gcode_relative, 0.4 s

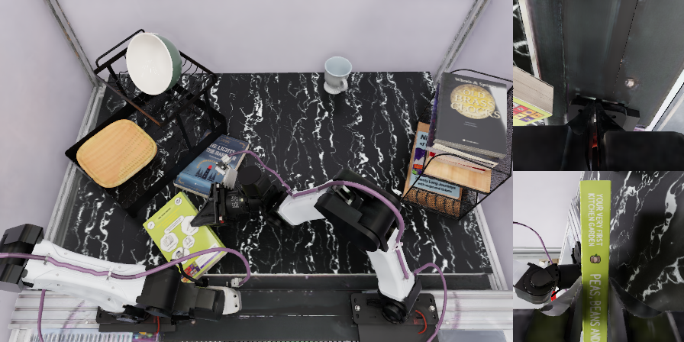R 197 172 87, 1 96 -29, 30 -28 -91, 23. L 4 188 43, 15 -15 -98, -98 -12 -13, 0. Camera -172 10 975, 50 1 -86, 1 -100 -1

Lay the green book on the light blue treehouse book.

T1 G91 G1 X33.7 Y-22.3 Z28.1 A-2.3 B-2.1 C-9.1 S0.0
T2 G91 G1 X2.5 Y0.2 Z1.0 A0.0 B0.1 C-0.6 S0.0
